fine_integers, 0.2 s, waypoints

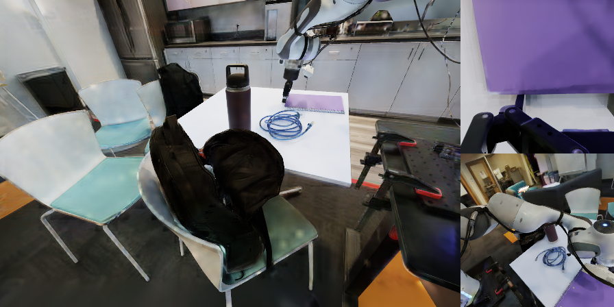R 585 -491 1, 12 2 -99, -8 100 1, 87. Camera 382 537 393, 40 -70 -59, -89 -44 -8
58469,-49145,85,-1192,30184,201,8720

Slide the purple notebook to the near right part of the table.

56708,-49773,486,-414,30141,73,8704
